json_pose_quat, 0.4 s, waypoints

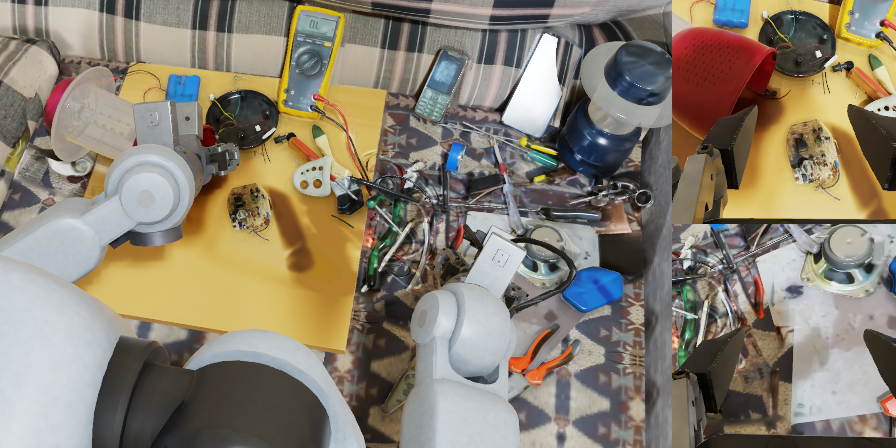R 403 -400 117, 63 -14 -76, -34 -93 -12, 79. L 505 -2 153, 68 3 -73, 18 -98 13, 61. Camera -125 -290 1121, 49 8 -87, 17 -99 0
{"right": {"position": [0.403, -0.400, 0.117], "rotation": [0.006, 0.921, -0.182, 0.346], "gripper": 0.079}, "left": {"position": [0.505, -0.002, 0.153], "rotation": [0.026, 0.924, 0.108, 0.366], "gripper": 0.061}}

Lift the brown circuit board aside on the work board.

{"right": {"position": [0.342, -0.468, 0.086], "rotation": [0.058, 0.928, -0.281, 0.237], "gripper": 0.076}, "left": {"position": [0.516, -0.022, 0.077], "rotation": [-0.044, 0.958, 0.185, 0.213], "gripper": 0.057}}
